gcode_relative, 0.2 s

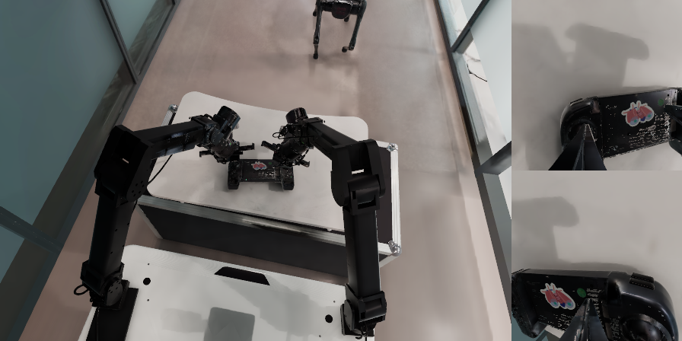R 443 -76 39, 5 42 -90, -12 -90 -43, 0. L 436 52 64, 28 -26 -93, 5 -96 28, 0. Camera -91 -45 904, 50 3 -86, 10 -100 3

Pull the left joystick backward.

T2 G91 G1 X-5.0 Y-0.5 Z-0.2
